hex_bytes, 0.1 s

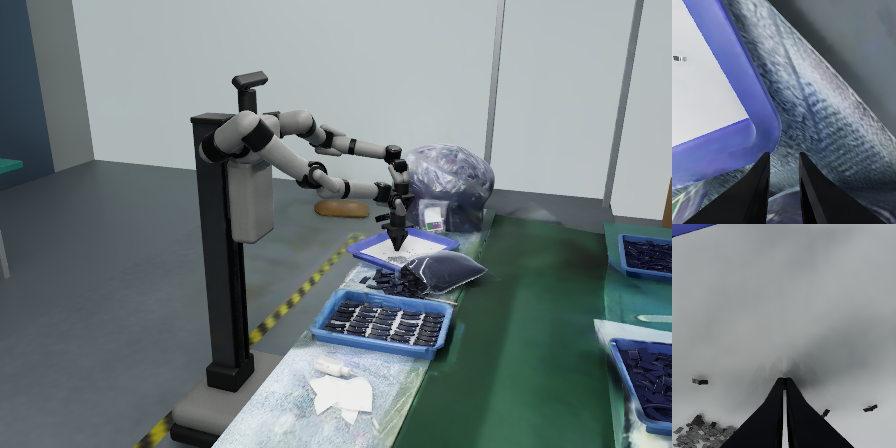R 220 815 1981, 0 100 0, 84 0 55, 2. L 251 761 2188, 0 100 0, -40 0 92, 18. Camera 836, 0 34 94, 100 0 0

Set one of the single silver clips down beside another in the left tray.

8107EB7B680B80D800FE2800800800800800800CB1
